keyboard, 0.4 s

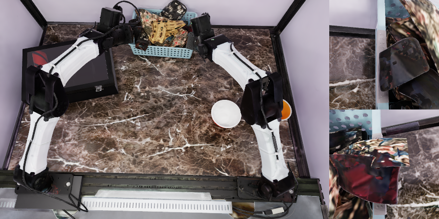R 139 740 603, -3 71 70, 98 16 -13, 36. L -155 733 629, 29 68 68, 95 -31 -9, 31. Camera 824, 0 93 36, 100 0 0

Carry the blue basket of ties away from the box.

R> r1 L> a1 r1 x1
